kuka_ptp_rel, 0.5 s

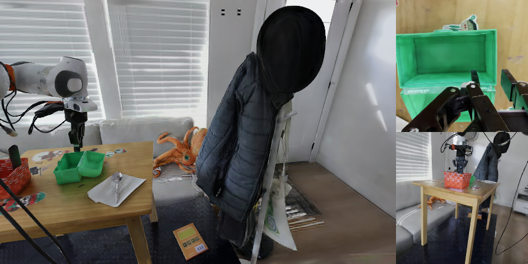R joints 19 32 -21 -70 19 96 71, 691 95 89, -7 14 -99, 95 31 -2, 33. Camera 0 -419 463, 92 2 -39, 3 -100 1

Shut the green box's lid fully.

PTP_REL {A1 -12.38, A2 0.29, A3 2.98, A4 -2.18, A5 13.86, A6 -10.78, A7 -9.90}
GRIP(33.0)
